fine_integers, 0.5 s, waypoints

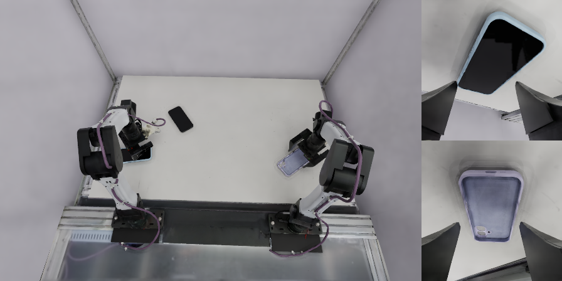R 277 -356 40, 10 -3 -99, -81 -59 -6, 89. L 289 379 39, 0 0 -100, -80 -60 0, 89. Camera -168 14 949, 49 2 -87, 3 -100 0
27652,-35563,4049,-27775,14139,-1548,8927,28860,37901,3936,-28081,14031,27,8896

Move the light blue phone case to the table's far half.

27743,-35554,4008,-27744,14159,-1535,8968,28879,37301,4536,-24837,20512,-3754,9000
